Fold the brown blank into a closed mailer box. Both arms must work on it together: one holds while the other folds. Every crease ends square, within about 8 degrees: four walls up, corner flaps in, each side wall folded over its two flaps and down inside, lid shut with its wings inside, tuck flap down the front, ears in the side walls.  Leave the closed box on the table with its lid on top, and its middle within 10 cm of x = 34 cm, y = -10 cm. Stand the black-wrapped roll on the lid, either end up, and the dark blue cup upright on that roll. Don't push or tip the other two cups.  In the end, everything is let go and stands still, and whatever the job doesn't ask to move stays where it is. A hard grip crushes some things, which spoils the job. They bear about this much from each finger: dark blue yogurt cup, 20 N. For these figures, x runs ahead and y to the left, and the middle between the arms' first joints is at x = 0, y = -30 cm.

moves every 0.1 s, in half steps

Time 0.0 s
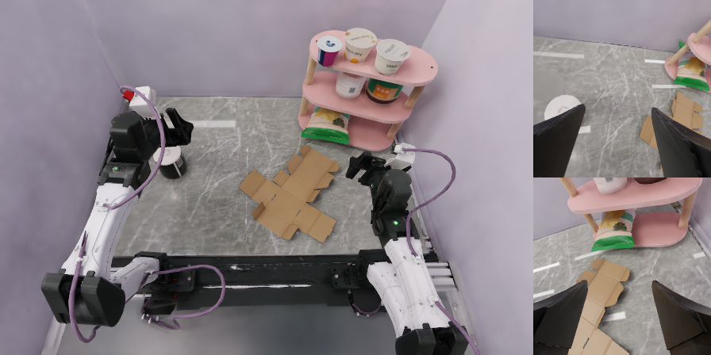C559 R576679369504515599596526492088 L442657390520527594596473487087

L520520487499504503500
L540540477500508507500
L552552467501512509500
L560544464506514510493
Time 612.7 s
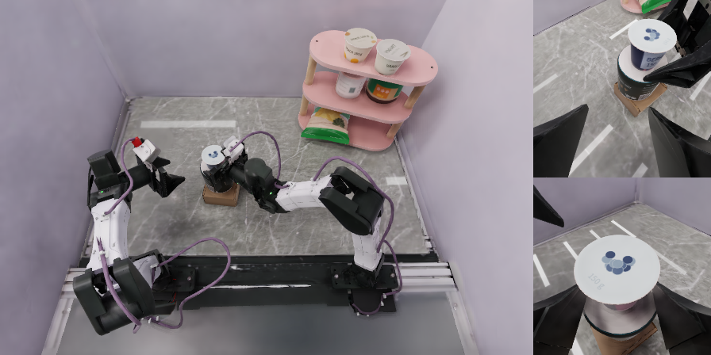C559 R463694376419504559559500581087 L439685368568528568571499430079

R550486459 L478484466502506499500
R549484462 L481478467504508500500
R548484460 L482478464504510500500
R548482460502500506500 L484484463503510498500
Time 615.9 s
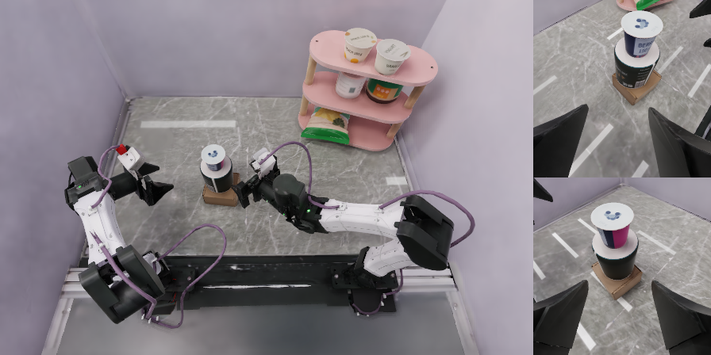C559 R486684358427515567568501574087 L433682361570527566569500427079

hold
hold
hold
hold
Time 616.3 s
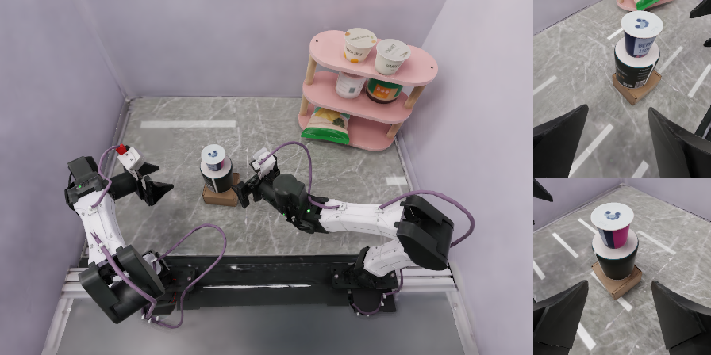C559 R486684358427515567568501574087 L433682361570527566569500427079

hold
hold
hold
hold
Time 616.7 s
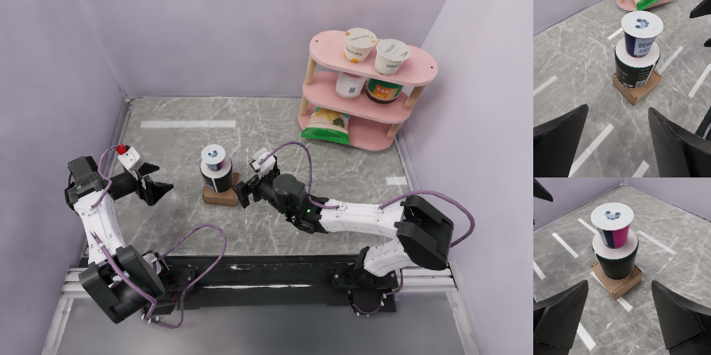C559 R486684358427515567568501574087 L433682361570527566569500427079

done
